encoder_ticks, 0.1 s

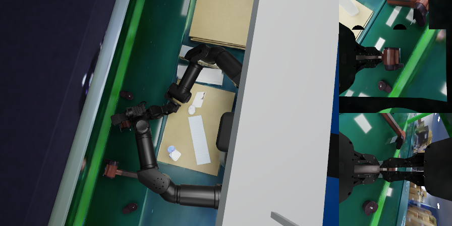R joints -62 -46 104 -105 -71 -10 -37, 538 -31 49, 79 44 -42, 49 -87 0, 31. L joints 92 169 84 -74 167 -5 82, 538 -30 99, 11 5 -99, 49 -87 1, 10. Camera 297 104 1308, 4 -17 -98, -98 -22 0
1343,1528,3230,850,1236,1938,1629,31,3097,3972,3008,1208,3948,1987,2978,10

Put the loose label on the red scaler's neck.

1343,1528,3230,850,1236,1938,1629,0,3099,3977,3006,1209,3947,1977,2982,20
